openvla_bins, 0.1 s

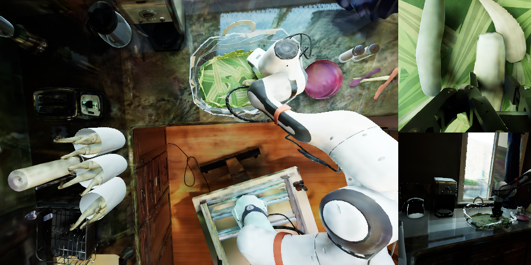R 277 -249 814, 7 -2 100, -2 100 2, 37. Camera 1066, -7 6 -100

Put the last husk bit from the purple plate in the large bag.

128 128 130 128 127 128 1
